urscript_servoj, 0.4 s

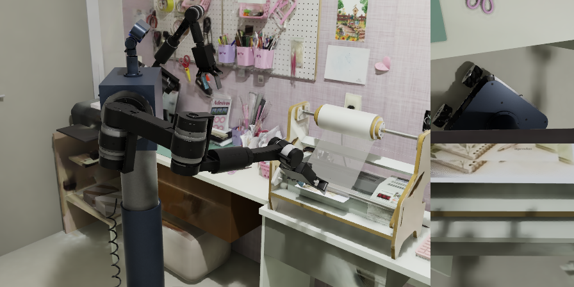R joints -10 53 -74 93 35 -13, 695 -100 196, 52 53 -67, 71 -70 0, 84. L joints -53 -6 -112 78 -124 119, 345 494 426, 28 -1 -96, 62 -76 19, 84. Torso joints 243. Base. Camera 286 -1647 939, 3 94 -34, 100 -3 0
servoj([-0.1762, 0.9305, -1.2994, 1.6233, 0.6115, -0.2230]) # right
rq_move(0) # right
servoj([-0.9169, -0.1010, -1.9579, 1.3536, -2.1720, 2.0809]) # left
rq_move(0) # left
set_torso([0.243])
set_base([0.000, 0.000, 0.0000])

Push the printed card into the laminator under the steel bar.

servoj([-0.2677, 1.0344, -1.1679, 1.6086, 0.5406, -0.2764]) # right
set_base([0.000, 0.000, 0.0001])
